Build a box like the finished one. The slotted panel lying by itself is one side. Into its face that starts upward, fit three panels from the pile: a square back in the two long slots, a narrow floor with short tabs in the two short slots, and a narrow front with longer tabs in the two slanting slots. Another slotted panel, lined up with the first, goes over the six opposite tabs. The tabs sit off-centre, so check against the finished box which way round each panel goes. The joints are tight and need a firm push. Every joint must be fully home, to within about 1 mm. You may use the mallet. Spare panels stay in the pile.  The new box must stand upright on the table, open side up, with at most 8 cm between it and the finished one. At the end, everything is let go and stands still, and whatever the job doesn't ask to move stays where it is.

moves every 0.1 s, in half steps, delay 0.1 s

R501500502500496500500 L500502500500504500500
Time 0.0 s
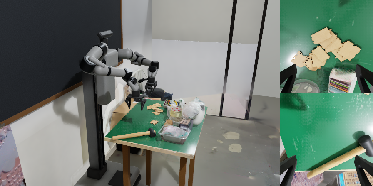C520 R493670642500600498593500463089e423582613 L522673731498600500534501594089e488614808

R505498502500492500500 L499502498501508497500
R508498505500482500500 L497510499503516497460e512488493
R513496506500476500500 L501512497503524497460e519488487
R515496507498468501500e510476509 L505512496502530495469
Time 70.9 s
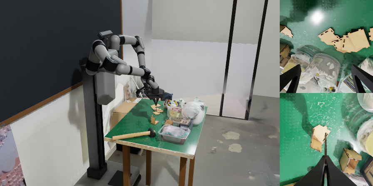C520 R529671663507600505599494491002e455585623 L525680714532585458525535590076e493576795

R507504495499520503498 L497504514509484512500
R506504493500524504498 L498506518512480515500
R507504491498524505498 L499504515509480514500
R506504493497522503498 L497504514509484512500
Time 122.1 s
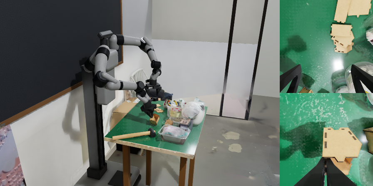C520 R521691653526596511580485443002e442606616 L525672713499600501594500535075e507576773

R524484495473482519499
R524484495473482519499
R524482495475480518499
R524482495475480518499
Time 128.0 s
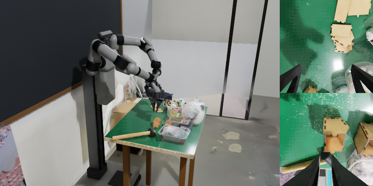C520 R527680652490594468596501473017e470586637 L525672713499600501594500535075e507576773

hold
hold
hold
hold
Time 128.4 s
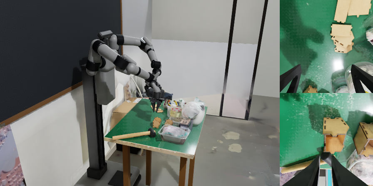C520 R527680652490594468596501473017e470586637 L525672713499600501594500535075e507576773

hold
hold
hold
hold
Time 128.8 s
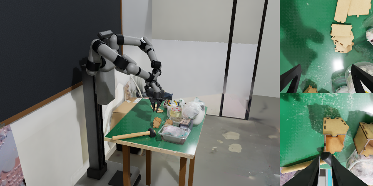C520 R527680652490594468596501473017e470586637 L525672713499600501594500535075e507576773

done
